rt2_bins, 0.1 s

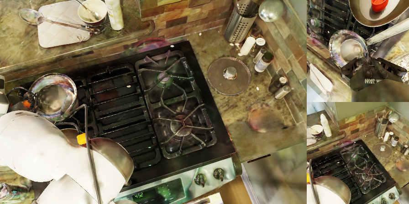R 572 306 136, 15 -32 -93, -42 84 -36, 11. Camera 145 -30 1041, 35 -10 -93, -27 -96 0

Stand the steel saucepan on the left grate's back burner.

0 129 128 128 128 127 128 157
